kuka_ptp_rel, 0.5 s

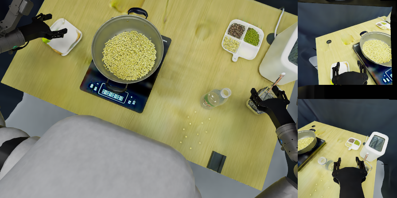R joints -21 18 34 -125 -1 43 61, 389 -305 238, 76 40 -51, 47 -88 1, 62. L joints 29 31 -46 -111 -13 37 -58, 366 438 199, 76 -29 -58, -36 -93 -2, 72. Camera 133 -8 887, 14 6 -99, 37 -93 0

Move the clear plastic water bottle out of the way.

R: PTP_REL {A1 -10.53, A2 0.39, A3 2.27, A4 -3.51, A5 8.69, A6 -10.01, A7 2.79}
R: GRIP(59.2)
